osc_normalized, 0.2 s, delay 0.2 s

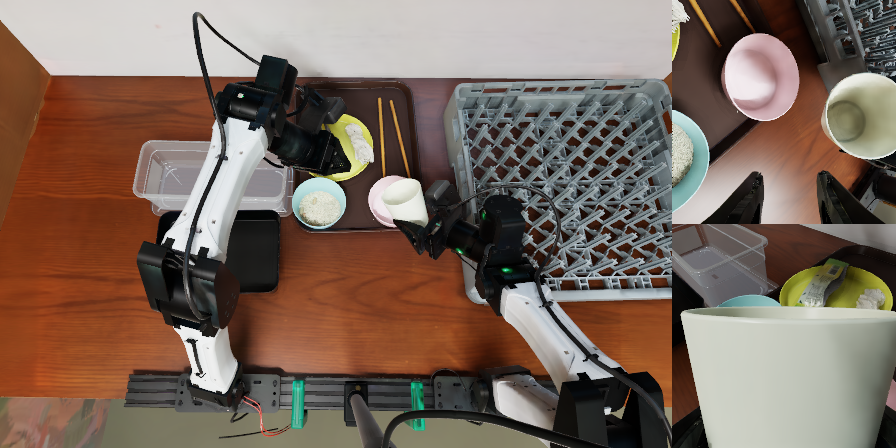R 329 -100 159, 57 72 -39, 75 -65 -9, 66. L 390 34 232, 3 -68 -73, -42 -67 61, 25. Camera 38 35 903, 34 1 -94, 1 -100 -1

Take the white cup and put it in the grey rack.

[0.023, -0.116, 0.010, -0.031, 0.058, -0.059, 0.43, 0.013, -0.009, -0.026, 0.022, -0.005, 0.027, 0.44]
